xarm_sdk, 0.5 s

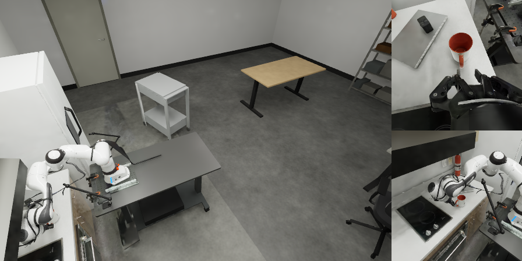R 482 319 92, -2 -57 -82, -98 16 -9, 45. Camera -183 1389 1584, -33 -68 -65, -90 44 0
arm.set_servo_cartesian([481.9, 319.4, 91.7, -173.9, -34.3, -102.7])
arm.set_gripper_position(473)

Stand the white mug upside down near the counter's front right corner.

arm.set_servo_cartesian([500.6, 316.7, 70.8, -179.9, -38.0, -100.0])
arm.set_gripper_position(469)
